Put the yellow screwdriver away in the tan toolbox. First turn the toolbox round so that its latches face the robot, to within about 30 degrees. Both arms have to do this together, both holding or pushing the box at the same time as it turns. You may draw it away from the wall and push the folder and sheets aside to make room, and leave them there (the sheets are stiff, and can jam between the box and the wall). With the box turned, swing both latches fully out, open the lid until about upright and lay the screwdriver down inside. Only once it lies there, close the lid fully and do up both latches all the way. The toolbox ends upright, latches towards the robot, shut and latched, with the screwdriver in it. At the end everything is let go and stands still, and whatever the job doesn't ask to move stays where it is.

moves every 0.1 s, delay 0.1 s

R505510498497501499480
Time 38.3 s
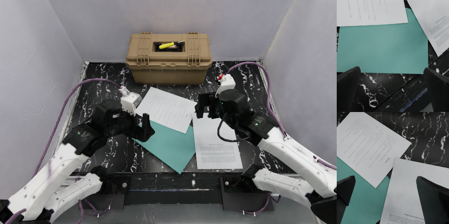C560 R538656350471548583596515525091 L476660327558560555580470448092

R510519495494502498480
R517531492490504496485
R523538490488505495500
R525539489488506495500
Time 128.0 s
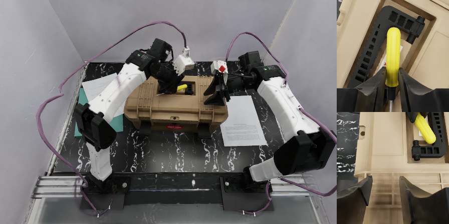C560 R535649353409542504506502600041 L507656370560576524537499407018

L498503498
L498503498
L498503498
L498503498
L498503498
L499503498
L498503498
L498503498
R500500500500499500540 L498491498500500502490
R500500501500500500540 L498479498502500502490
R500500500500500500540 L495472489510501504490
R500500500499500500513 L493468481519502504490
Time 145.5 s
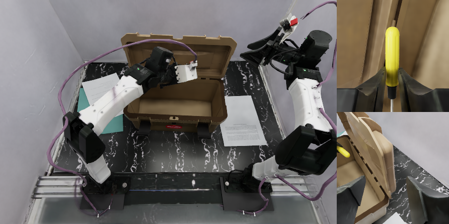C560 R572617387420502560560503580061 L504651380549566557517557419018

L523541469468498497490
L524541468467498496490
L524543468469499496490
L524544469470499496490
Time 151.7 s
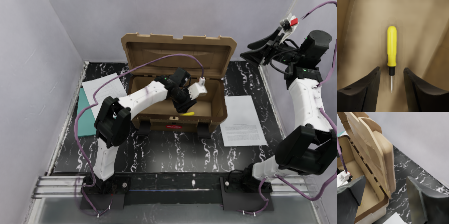C560 R572617387420502560560503580061 L520689365553584514525500403034

L491457494
L486455492499499499500
L481455489499498498500
L478450487499498498500
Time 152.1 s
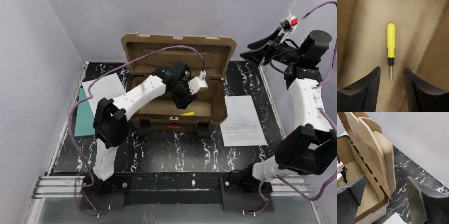C560 R572617387420502560560503580061 L518679364553584513525499403034

L484456491500498497500
L482455488501498495500
L478459484501498495500
L472459481500497494500
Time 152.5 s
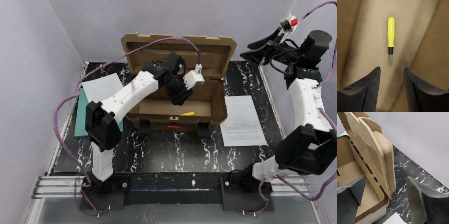C560 R572617387420502560560503580061 L514667363555582516527501404034

L477469483499497496500
R497500502 L476476479499496495500
R494500504 L474483474498496495500
R491500506 L469485469498495494500
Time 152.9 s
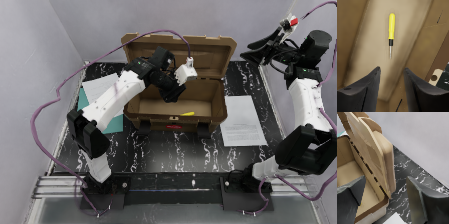C560 R572617387420502560560503580061 L506657358558579520530502404034

R492499505 L478481480500495493500
R490498509 L480481480502495491500
R488498512 L482488477502495490500
R483498515 L476496470501494490500
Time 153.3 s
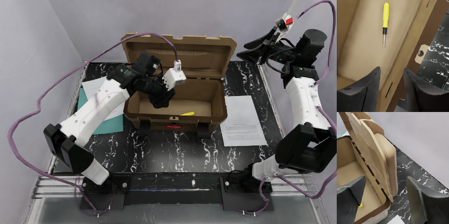C560 R568617389419502559559503581061 L497653350561576523533502406034

R488500512 L483493479501494491500
R489500512 L485489480503494489500
R489499513501503499500 L486492479503494489500
R485498515502503499500 L479501472501494490500
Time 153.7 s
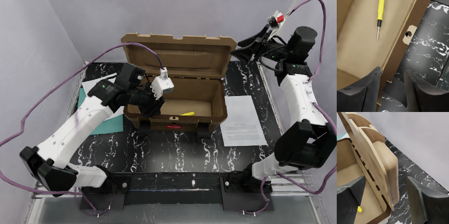C560 R563618392419502558558503581061 L490651341565570528537502407034

R487499512 L485497479501495491500
R488500512 L486494481502495490500
R491499512501503499500 L488496483501495491500
R490497513502502499500 L486502480499495492500
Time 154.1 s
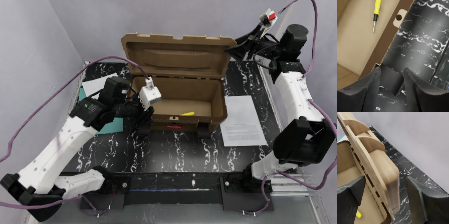C560 R559618395419502558558503581061 L483651332569564533541503409034

R489498511 L487499481500495492500
R492499509 L490498485500496493500
R494499508 L493500489499497494500
R495498507502502499500 L495501493498497495500
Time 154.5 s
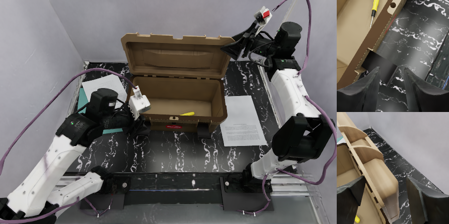C560 R555618398419502558558503581061 L477651325572559538545503411034

R496498506502502499500 L497502494497497496500
R497499505 L497502495497498497500
R497499505 L497501495497498497500
R497498506 L497502494497498497500
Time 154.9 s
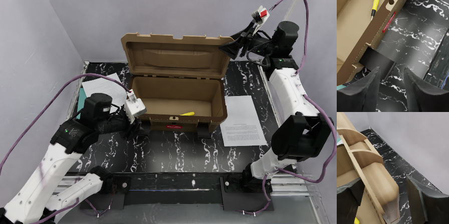C560 R554618399419502558558503581061 L475651323573556540546503411034

R497498506 L496504493496498497500
R498497505502502499500 L498504495496498498500
R499497504502502499500 L499504497495498499500
R500497503502502499500 L501505499495499499500
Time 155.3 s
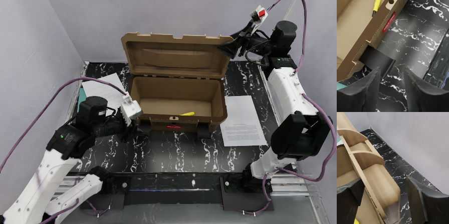C560 R553618400419502558558503581061 L474650321574553541547503412034

R500497503502502499500 L501505499494499500500
R500497502 L501505499495499500500
R500497502 L501505499495499500500
R500498501 L501504499496499500500
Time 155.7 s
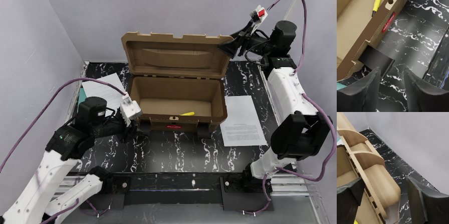C560 R553618400419502559559502581061 L474650321574553541547503412034

R500498500 L501504500496499500500
L501503500
hold
hold
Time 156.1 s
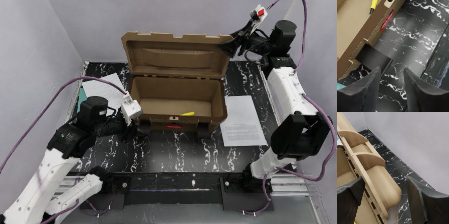C560 R552618400420502560560501580061 L474651321573555540548499412034

hold
hold
R500500494502500498500 L500504497501500500466
R500500487504500497500 L500509495502500500466
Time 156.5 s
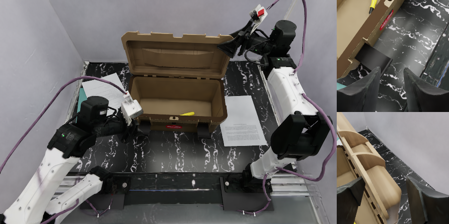C560 R552618400420502560560501580061 L474651321573555540548499413028

R499500475508500494500 L499521491502500500479
R497501463511500491500 L499526488503501500500
R496501453515499489500 L500531492505500499500
R494503448517498487500 L501533497506499499500
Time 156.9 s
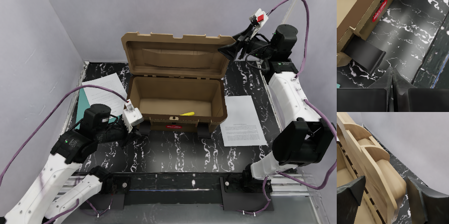C560 R553618396422503562562492578061 L473660316573557537547496412000

R493504453515497488500 L502529503506498499500
R493508454516496487500 L503524509506498499500
R492514455515496485500 L503520514507498498500
R493519460512496486500 L503515514507498498500
